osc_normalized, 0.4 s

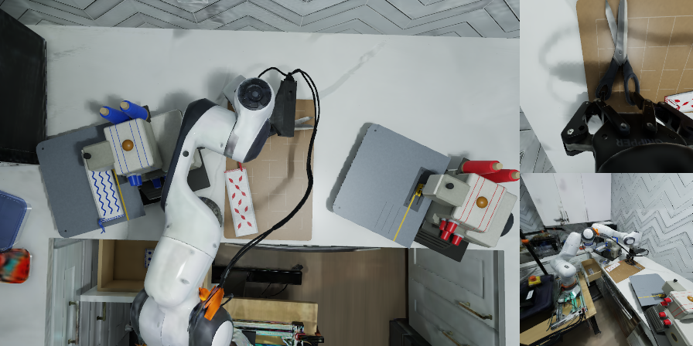R 717 -34 38, 0 1 -100, -100 0 0, 67. Camera 536 -60 1147, 3 0 -100, 7 -100 0

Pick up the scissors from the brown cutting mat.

[-0.004, -0.001, -0.076, 0.000, 0.000, 0.000, -0.53]
